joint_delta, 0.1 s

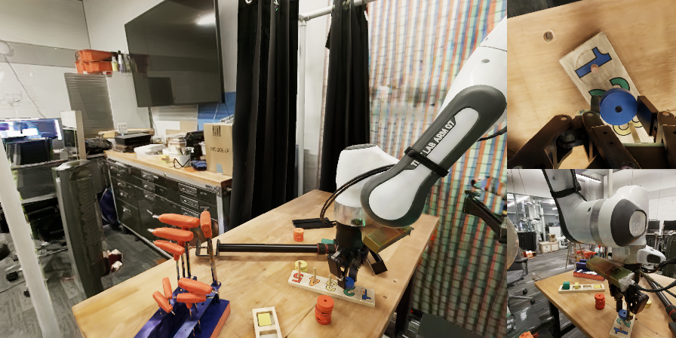R joints 40 -17 -60 -161 -29 150 17, 355 -89 43, -1 0 -100, 20 98 0, 36. Camera 135 456 475, 69 -68 -24, -71 -70 -3

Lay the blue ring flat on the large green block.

R440399572545484363511464
